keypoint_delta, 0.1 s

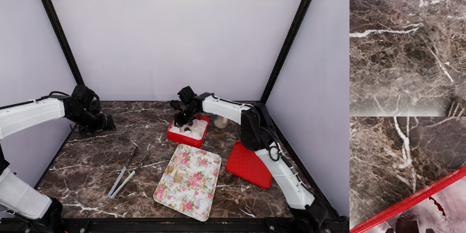R 19 609 652, -40 85 34, 77 12 63, 28. L -312 535 518, 19 90 39, 96 -26 13, 95. Camera 658, 0 65 76, 100 0 0

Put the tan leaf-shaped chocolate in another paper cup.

R501472496499496512493495505 L500500500
